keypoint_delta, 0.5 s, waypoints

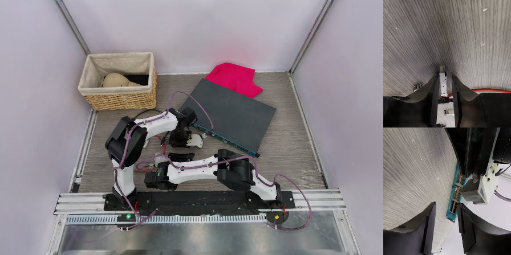R -29 867 341, 19 56 80, 16 -83 54, 29. L -102 938 444, 7 100 -3, -23 -1 -97, 16. Camera 951, -2 87 50, 100 3 0

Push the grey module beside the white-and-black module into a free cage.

R500500500501496502499504498 L502501502504500515496500483
